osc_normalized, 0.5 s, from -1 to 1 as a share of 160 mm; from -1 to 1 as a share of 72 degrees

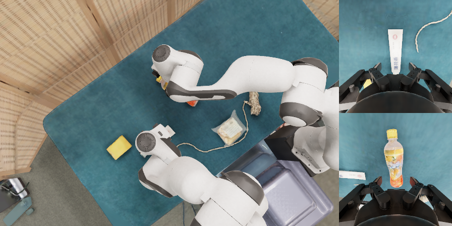R 526 115 107, -27 -11 -96, 34 -94 1, 85. L 385 363 61, -1 0 -100, -99 -15 1, 85. Camera 318 311 1444, 10 -7 -99, -55 -83 0

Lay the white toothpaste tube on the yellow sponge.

[0.034, 0.015, -0.091, 0.004, 0.006, 0.035, -1.00, -0.003, -0.011, -0.069, 0.000, 0.000, 0.000, -1.00]
